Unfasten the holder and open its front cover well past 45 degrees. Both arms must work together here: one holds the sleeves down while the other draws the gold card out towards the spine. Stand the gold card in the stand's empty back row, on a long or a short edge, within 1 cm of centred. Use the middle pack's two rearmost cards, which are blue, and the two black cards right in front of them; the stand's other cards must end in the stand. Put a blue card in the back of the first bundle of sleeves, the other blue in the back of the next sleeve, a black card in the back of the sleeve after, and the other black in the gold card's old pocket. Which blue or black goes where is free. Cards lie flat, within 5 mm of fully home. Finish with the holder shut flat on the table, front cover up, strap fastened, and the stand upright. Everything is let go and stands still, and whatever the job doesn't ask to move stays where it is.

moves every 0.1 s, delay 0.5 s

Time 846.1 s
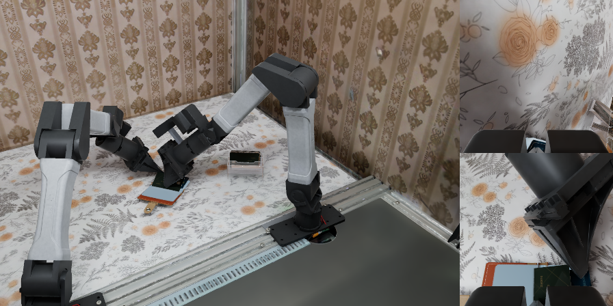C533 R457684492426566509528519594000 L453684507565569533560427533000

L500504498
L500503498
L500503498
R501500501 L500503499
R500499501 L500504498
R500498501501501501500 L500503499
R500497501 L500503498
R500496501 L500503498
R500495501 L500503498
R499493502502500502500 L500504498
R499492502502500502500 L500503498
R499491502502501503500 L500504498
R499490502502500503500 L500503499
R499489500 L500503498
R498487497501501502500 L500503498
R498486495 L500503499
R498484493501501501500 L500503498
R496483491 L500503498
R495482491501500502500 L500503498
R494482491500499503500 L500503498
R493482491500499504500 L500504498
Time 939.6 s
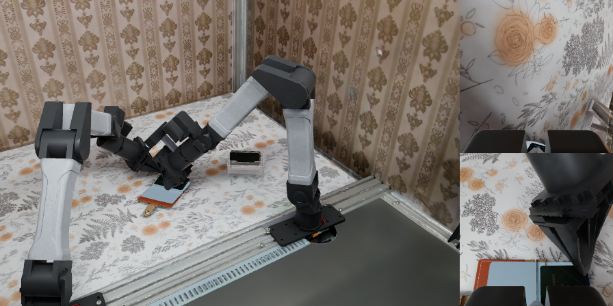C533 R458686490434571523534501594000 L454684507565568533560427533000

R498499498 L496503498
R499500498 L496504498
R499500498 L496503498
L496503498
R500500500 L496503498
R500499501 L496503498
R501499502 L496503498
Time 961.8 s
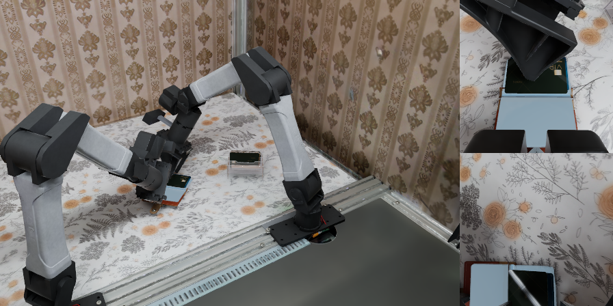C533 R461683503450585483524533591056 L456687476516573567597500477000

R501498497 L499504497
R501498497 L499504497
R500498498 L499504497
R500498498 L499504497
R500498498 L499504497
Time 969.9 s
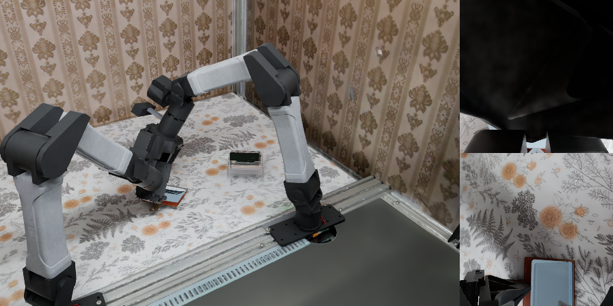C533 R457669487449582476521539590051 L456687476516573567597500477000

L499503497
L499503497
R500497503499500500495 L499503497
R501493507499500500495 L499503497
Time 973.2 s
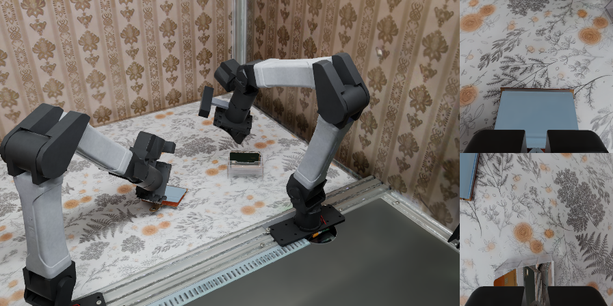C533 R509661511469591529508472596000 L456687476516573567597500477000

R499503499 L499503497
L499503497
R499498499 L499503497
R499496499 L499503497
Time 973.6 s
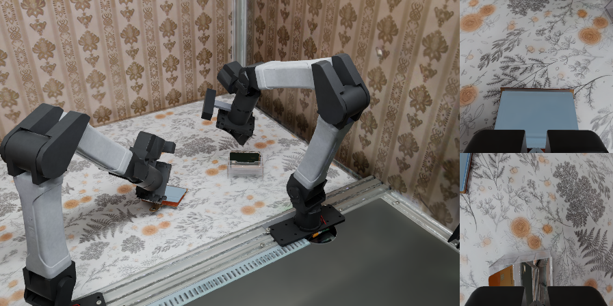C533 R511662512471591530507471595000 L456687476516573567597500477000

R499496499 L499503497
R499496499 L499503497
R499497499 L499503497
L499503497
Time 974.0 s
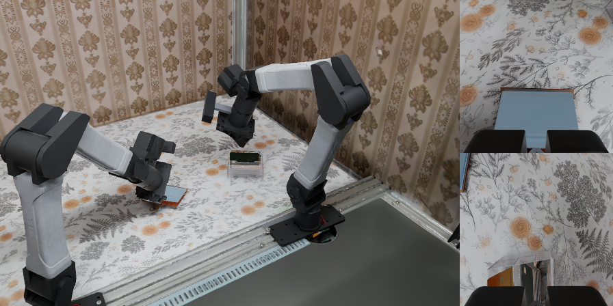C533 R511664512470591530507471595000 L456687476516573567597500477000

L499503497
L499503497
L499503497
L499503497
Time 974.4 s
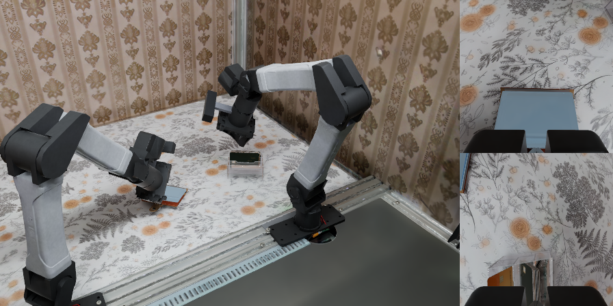C533 R511663512469590531507470595000 L456687476516573567597500477000

L499503497
L499503497
L499503497
R501503500500499500500 L499503497
R501506500500498500500 L499503497
R503508500 L499503497
R503509500500498500500 L499503497
R503506500 L499503497
R503506500499498501500 L499503497
R502506500 L499503497
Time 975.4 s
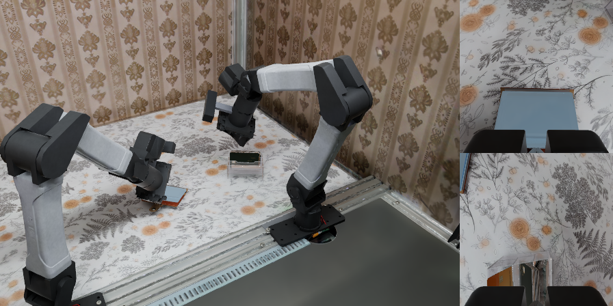C533 R511664512469590532507469595000 L456687476516573567597500477000

R501505500 L499503497
R501503499 L499503497
L499503497
L499503497
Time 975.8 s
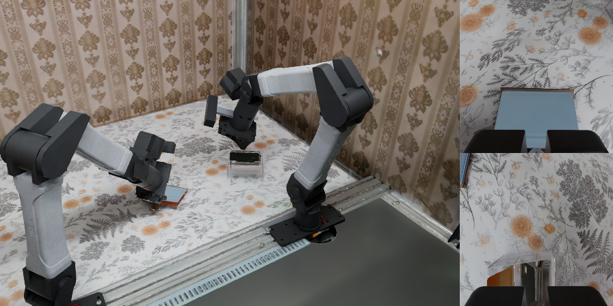C533 R512666512469590532505468595000 L456687476516573567597500477000

L499503497
L499503497
L499503497
L499503497
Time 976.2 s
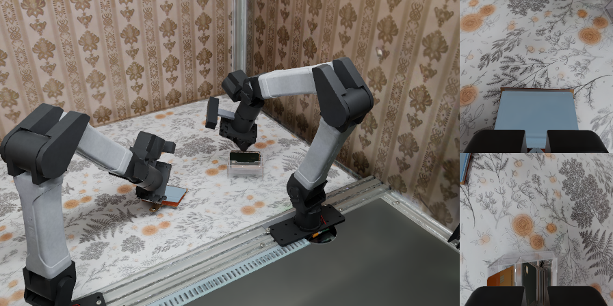C533 R512668512468590531504469595000 L456687476516573567597500477000

L499503497
L499503497
L499503497
L499503497
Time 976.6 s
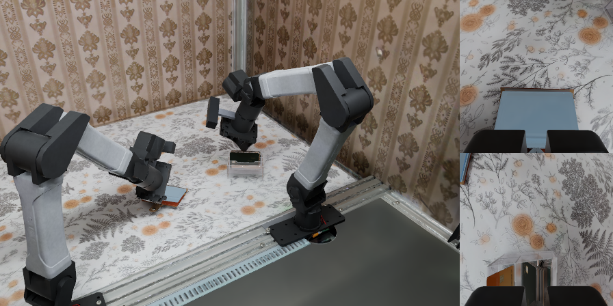C533 R513668512468590531504469595000 L456687476516573567597500477000

L499503497
L499503497
R500502500 L499503497
R500503500499500499500 L499503497
R500504499 L499503497
R500504499 L499503497
R500505499498500498500 L499503497
R501506499498500498500 L499503497
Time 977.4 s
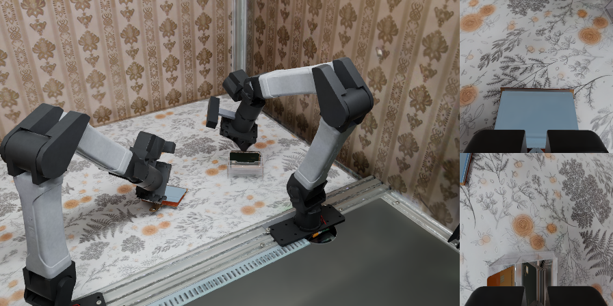C533 R513668512467590530504469595000 L456687476516573567597500477000

R500507499497500497500 L499503497
R501508499497500497500 L499503497
R500508499497500497500 L499503497
R500506499498499498500 L499503497
R500505499 L499503497
R500505500 L499503497
R500505499 L499503497
R500504499 L499503497
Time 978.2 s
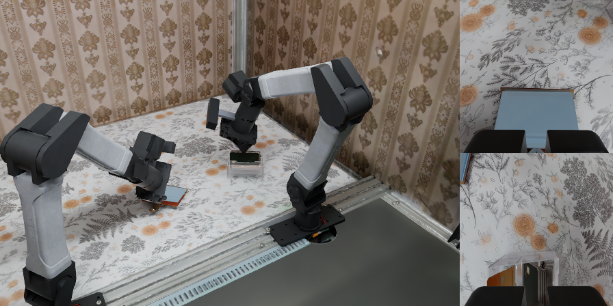C533 R513669512468590530504470595000 L456687476516573567597500477000

R500502500 L499503497
R500502500 L499503497
L499503497
L499503497
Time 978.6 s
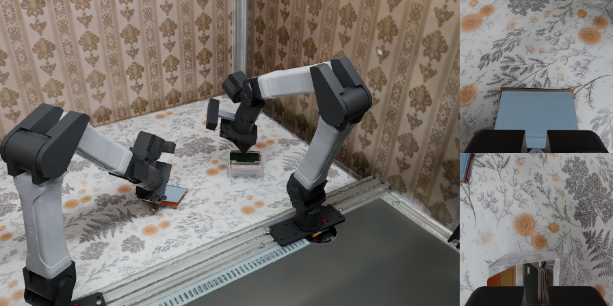C533 R513669512468590529503470595000 L456687476516573567597500477000

L499503497
L499503497
L499503497
L499503497
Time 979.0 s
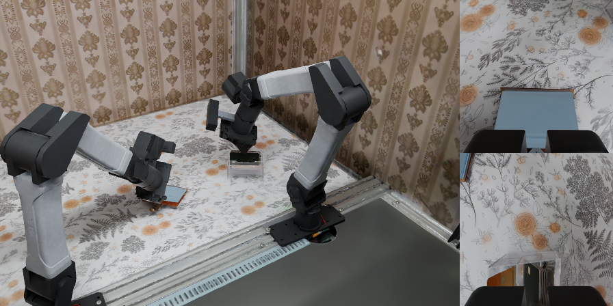C533 R513670512469591529502471596000 L456687476516573567597500477000

L499503497
R500502499 L499503497
R500503499498501499500 L499503497
R500503498 L499503497
R500503497 L499503497
R501503496 L499503497
R501503495 L499503497
R501503495 L499503497
R501503494 L499503497
R501503493 L499503497
R501503493 L499503497
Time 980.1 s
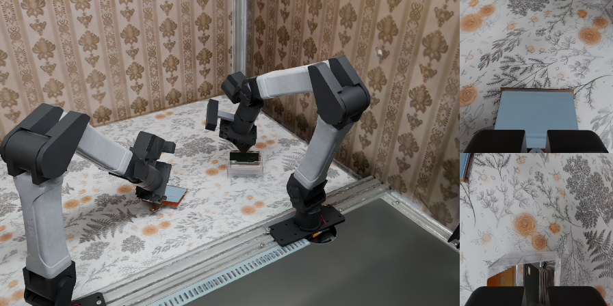C533 R512670512469591529502471596000 L456687476516573567597500477000

R502503493 L499503497
R502503492 L499503497
R502503491 L499503497
R502503490 L499503497
R502503490 L499503497
R502503489 L499503497
R502503489 L499503497
R502503489 L499503497
R502503489 L499503497
R502503489 L499503497
R502503491 L499503497
R502503494 L499503497
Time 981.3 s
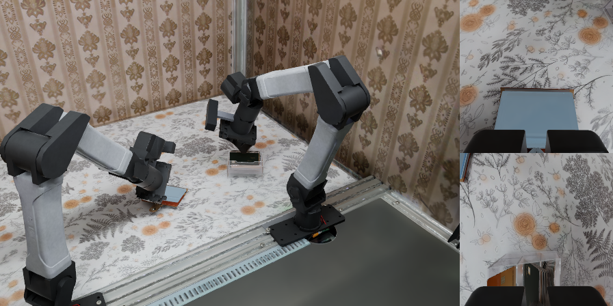C533 R512670512470591529503471596000 L456687476516573567597500477000

R502503497 L499503497
R502503498 L499503497
R502503498 L499503497
R502502498 L499503497
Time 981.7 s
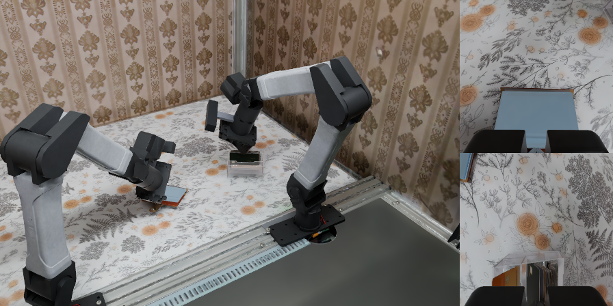C533 R512669511470591529503471596000 L456687476516573567597500477000

R501502498 L499503497
R501502499 L499503497
R501502500 L499503497
R501502499 L499503497
R501502499 L499503497
R501502499 L499503497
R501502499 L499503497
R501502499 L499503497
R501502499 L499503497
R501502498 L499503498
R501502497 L499503497
R501502497 L499503497
R501502497 L499503497
R501502496 L499503497
R501502496 L499503497
R501502496 L499503497
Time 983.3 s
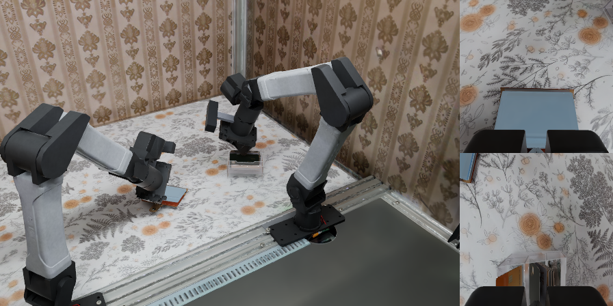C533 R512670510469591529503471596000 L456687476516573567597500477000

R501502497 L499503497
R501502497 L499503497
R501502497 L499503497
R501501498 L499503497
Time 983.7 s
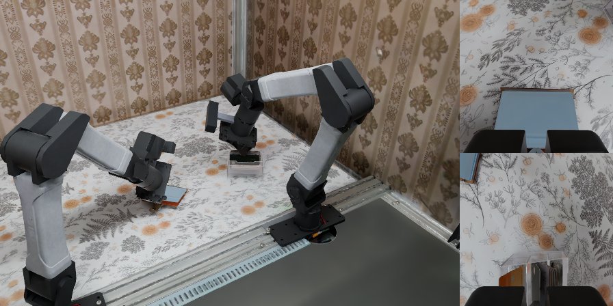C533 R512670509469591528503471596000 L456687476516573567597500477000

R502501499 L499503497
R501499501502500499500 L499503497
R501497502503500500500 L499503497
R501495503504500500500 L499503497
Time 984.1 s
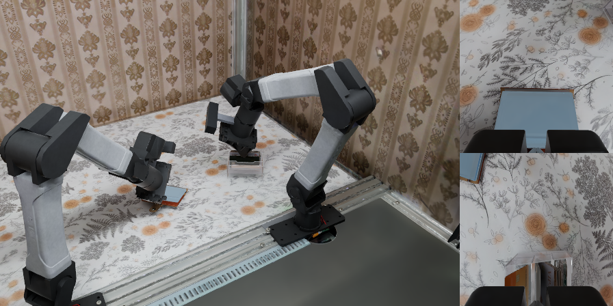C533 R512670507469591528503472596000 L456687476516573567597500477000

R500493505505501501500 L499503497
R499491506506501501500 L499503497
R499489508507501502500 L499503497
R496484510509500503515 L499503497
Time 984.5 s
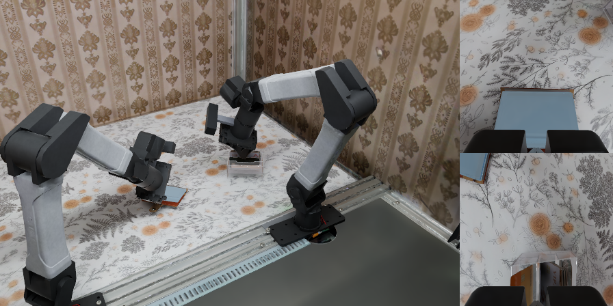C533 R512670506469591527503473596000 L456687476516573567597500477000

R494482511509500504515 L499503497
R493482511509500504511 L499503497
R493485510508500503500 L499503497
R493484511508500503500 L499503497
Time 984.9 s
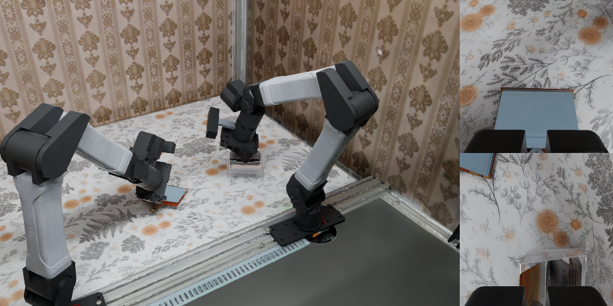C533 R514672503470592525503475597000 L456687476516573567597500477000

R493484511508500503500 L499503497
R493484512507500504500 L499503497
R493484512507500504500 L499503497
R494485511507500503500 L499503497
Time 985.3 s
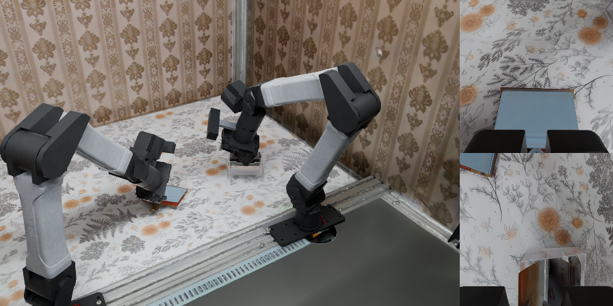C533 R514672503470592526503474596015 L456687476516573567597500477000

R495487510506500503500 L499503497
R495489509504500502500 L499503497
R495491507503499502500 L499503497
R496494505 L499503497
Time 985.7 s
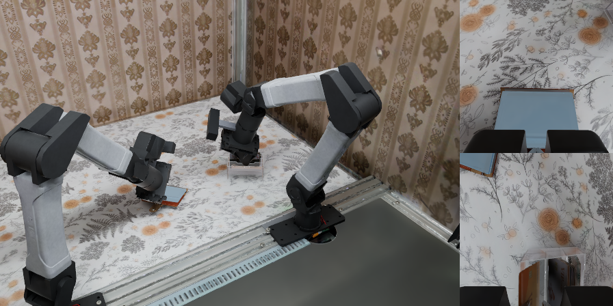C533 R514672503470592527503473596015 L456687476516573567597500477000

R498497503 L499503497
L499503497
L499503497
L499503497
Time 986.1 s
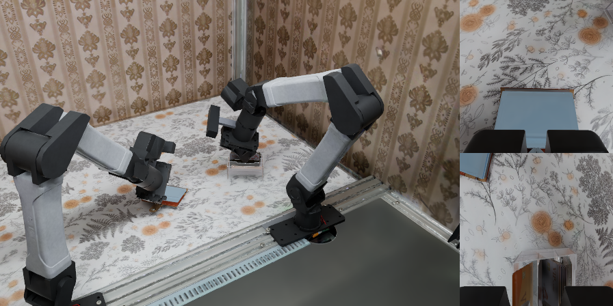C533 R513670504468590531504469595015 L456687476516573567597500477000

L499503497
L499503497
R500501497 L499503497
R500501496 L499503497
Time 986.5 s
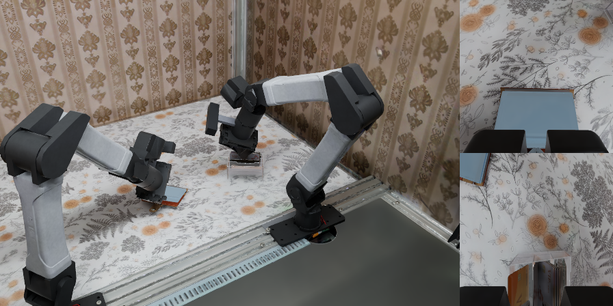C533 R512668505467589532504468595015 L456687476516573567597500477000

R500501494 L499503497
R500501493 L499503498
R501502493 L499503497
R503503495 L499503497
R504504495 L499503497
R504504495 L499503497
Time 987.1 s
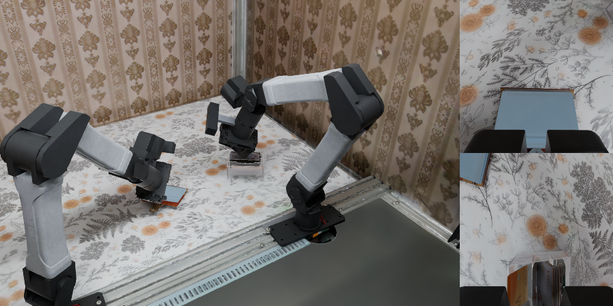C533 R512668505467589532503467594015 L456687476516573567597500477000

R503504495 L499503497
R503505495 L499503497
R503505495 L499503497
R504505496 L499503497
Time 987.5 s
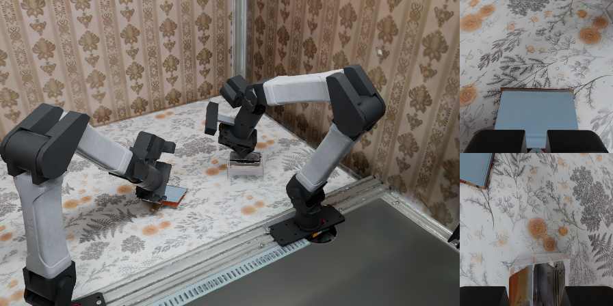C533 R511667505466588533503466594015 L456687476516573567597500477000

R503505497 L499503497
R503504498 L499503497
R502503498 L499503497
R501502499 L499503497
L499503497
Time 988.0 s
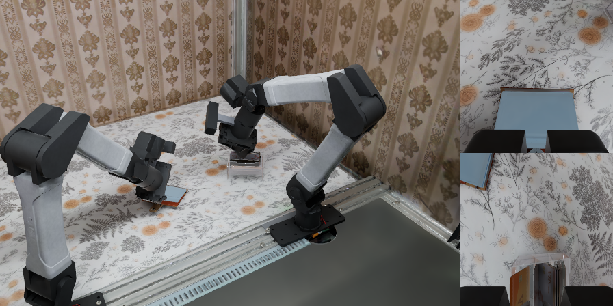C533 R511667504466588533504467594015 L456687476516573567597500477000

L499503497
L499503497
R500502501 L499503497
R500504501 L499503497
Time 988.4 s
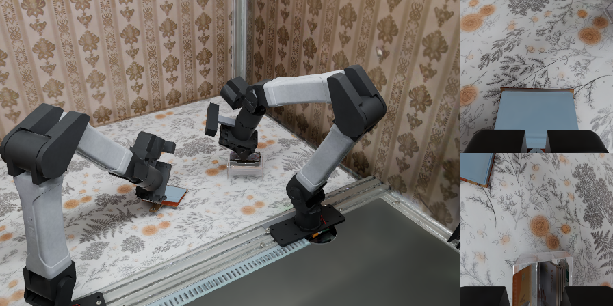C533 R512668504467589532504467594015 L456687476516573567597500477000

R500505502 L499503497
R499505503 L499503497
R498505505 L499503497
R498506505 L499503497
R499507505 L499503497
R499508504 L499503497
R499506504 L499503497
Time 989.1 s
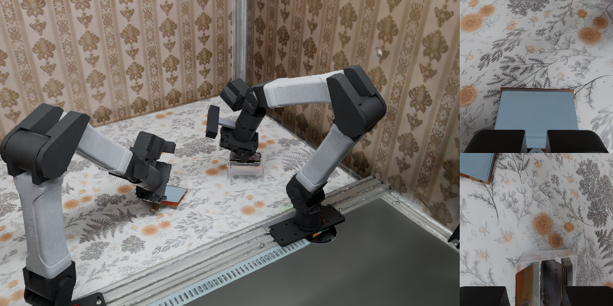C533 R513669503468589531504468595015 L456687476516573567597500477000

R499505504 L499503497
R499503504 L499503497
R499503504 L499503497
R499503504 L499503498
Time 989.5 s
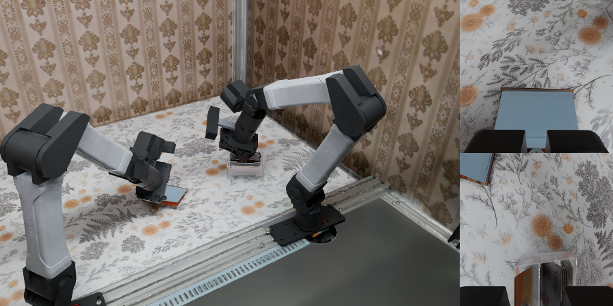C533 R512670504467589532504467594015 L456687476516573567597500477000

R499503504 L499503497
R500502503 L499503497
L499503497
L499503497
L499503497
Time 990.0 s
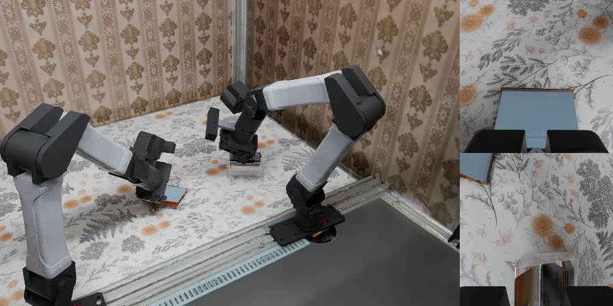C533 R512671504467589532504467594015 L456687476516573567597500477000

L499503497
L499503497
L499503497
L499503497
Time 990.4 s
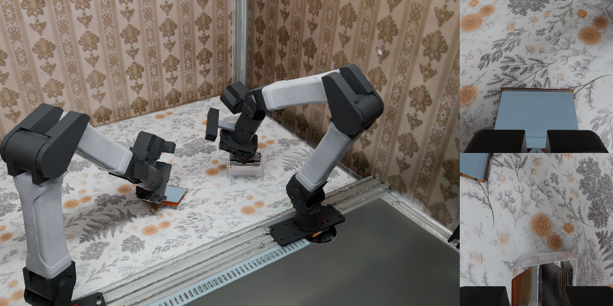C533 R512672505468589532503467594015 L456687476516573567597500477000

L499503497
R499500500500500500495 L499503497
R499500500500500500495 L499503497
R500500500500500500495 L499503497
R500499500500500500495 L499503497
R500499500500500500495 L499503497
L499503497
L499503497
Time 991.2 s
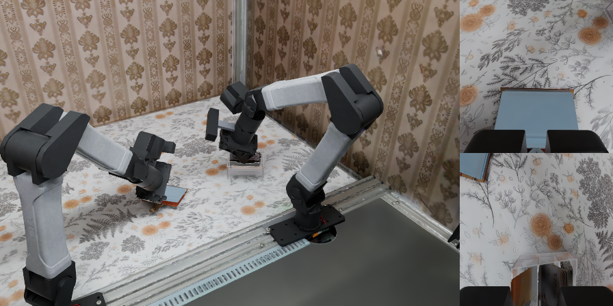C533 R512672505468589532503467594009 L456687476516573567597500477000

L499503497
R500499499500500500505 L499503497
L499503497
L499503497
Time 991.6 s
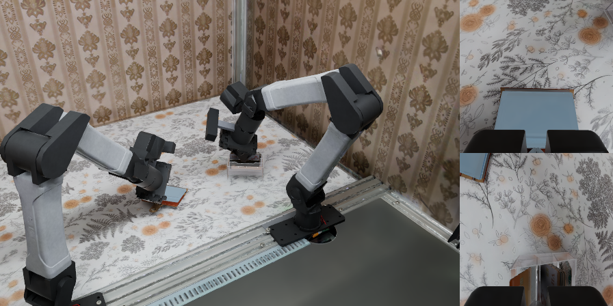C533 R512672505468589532503467594000 L456687476516573567597500477000

L499503497
L499503497
L499503497
L499503497
L499503497
L499503497
L499503497
L499503498
L499503497
L499503497
L499503497
L499503497
R499498501 L499503497
R500496501 L499503497
R500494501 L499503497
R499493501 L499503497
R497491502 L499503497
R496490503 L499503497
R496489505 L499503497
R496489505502501502500 L499503497
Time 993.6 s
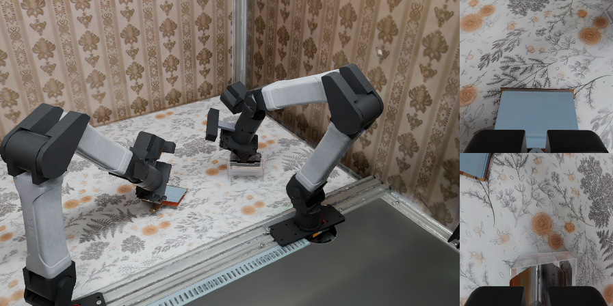C533 R513672504468590531503468595000 L456687476516573567597500477000

R496486504502501502500 L499503497
R496483504502501502500 L499503497
R495481505503501503500 L499503498
R495480505503501503500 L499503497
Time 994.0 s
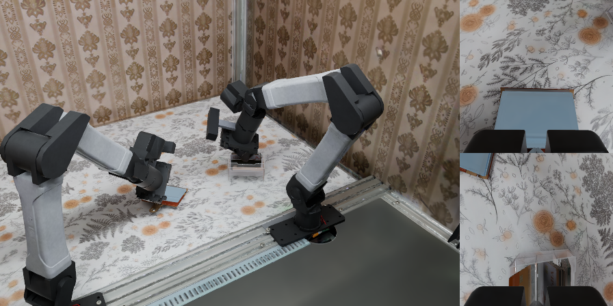C533 R513671504469590530503469595000 L456687476516573567597500477000

R495481505503500503500 L499503497
R495481505502500503500 L499503497
R495480504502500502500 L499503497
R495479504502500502500 L499503497
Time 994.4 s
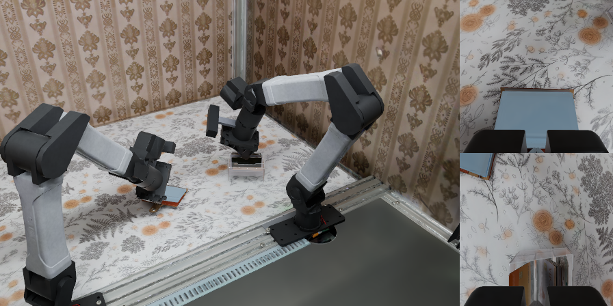C533 R514668504470591530503470595000 L456687476516573567597500477000

R495478505503500503500 L499503497
R495479505503500503500 L499503497
R496479504503500502500 L499503497
R496478504502500502500 L499503497
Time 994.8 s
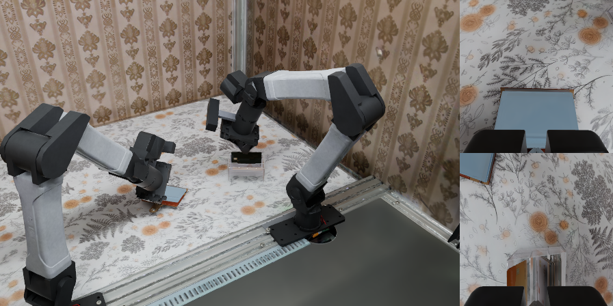C533 R514664504470590530503469595000 L456687476516573567597500477000

R496483505502500502500 L499503497
R495489505503500503500 L499503497
R496495504 L499503497
R497496503 L499503497
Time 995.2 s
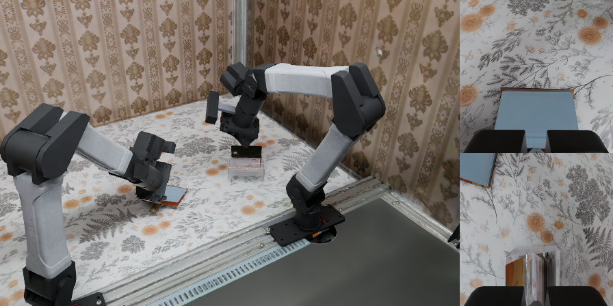C533 R513659504469590530503469595000 L456687476516573567597500477000

R497496503 L499503497
R497496503 L499503497
R497497503 L499503497
R497497503 L499503497
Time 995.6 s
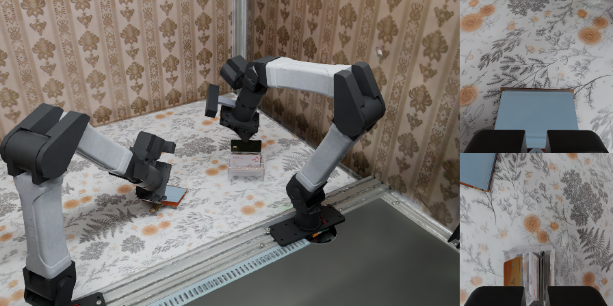C533 R513655504469590531503469595000 L456687476516573567597500477000

R498498502 L499503497
R499498501 L499503497
R499499501 L499503497
R499499501 L499503497
L499503497
L499503497
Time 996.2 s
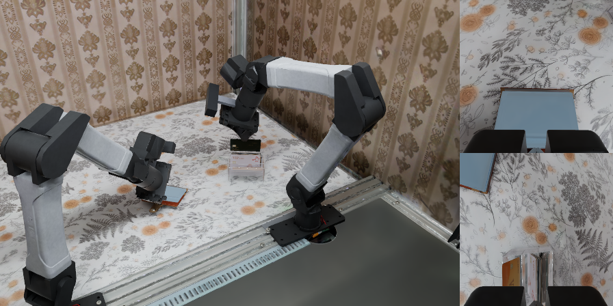C533 R513654504468589532503468595000 L456687476516573567597500477000

L499503497
R487497500492502501500 L499503498
R475496500484503502500 L499503497
R465499499477504503500 L499503497
R464506494472504503500 L499503497
R464510492471504504500 L499503497
R463512492471505505500 L499503497
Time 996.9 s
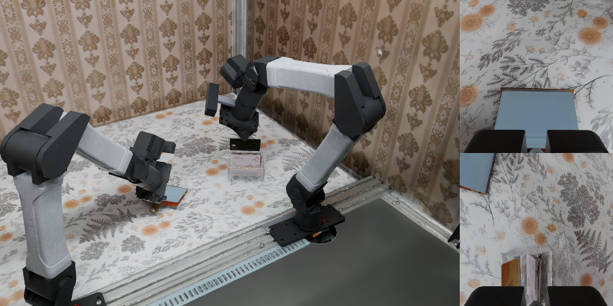C533 R512654505467589532504467594000 L456687476516573567597500477000

R465515493471506505500 L499503497
R466517493470506504500 L499503497
R467517493470506504500 L499503497
R467516493470506504500 L499503497
